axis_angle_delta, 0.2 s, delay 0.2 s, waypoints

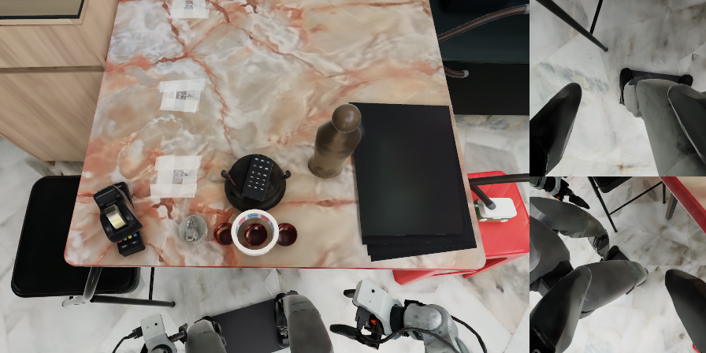R 102 -190 342, 27 61 -75, 75 -62 -24, 60. L 153 226 88, 36 9 -93, 12 -99 -5, 75. Camera 144 -33 1080, 35 -9 -93, -25 -97 0

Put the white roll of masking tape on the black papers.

right position: 7.8 3.6 6.8; rotation: -0.26 -0.10 0.96 15.8; gripper: 3.0
